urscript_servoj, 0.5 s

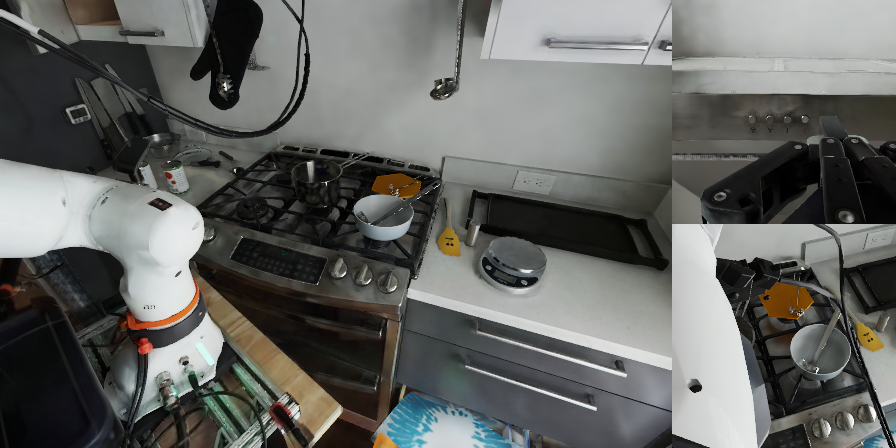R joints 18 -53 6 -144 9 179 -6, 421 194 770, 93 37 -5, -37 93 -1, 0. Camera -77 -520 656, 58 56 -59, 68 -73 -2
servoj([0.3114, -0.9320, 0.1022, -2.5188, 0.1630, 3.1312, -0.0994])
rq_move(254)

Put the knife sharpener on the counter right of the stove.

servoj([0.2919, -0.9559, 0.1196, -2.5516, 0.1639, 3.1381, -0.0747])
rq_move(255)
